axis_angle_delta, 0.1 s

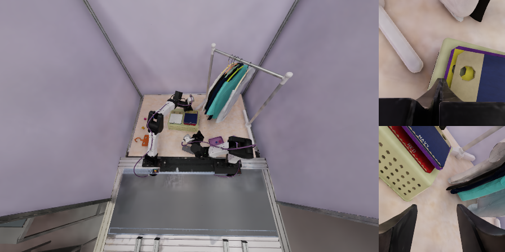R 208 -45 134, 97 20 -13, 23 -65 73, 51. L 476 -9 106, 13 -86 -49, -99 -16 2, 0. Camera -164 -15 962, 47 3 -88, 1 -100 -3

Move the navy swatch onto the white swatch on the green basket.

right position: 1.9 4.1 1.0; rotation: -0.14 -0.88 -0.45 6.6; gripper: 5.0
left position: -0.1 0.2 0.2; rotation: 0.79 0.00 0.62 0.7
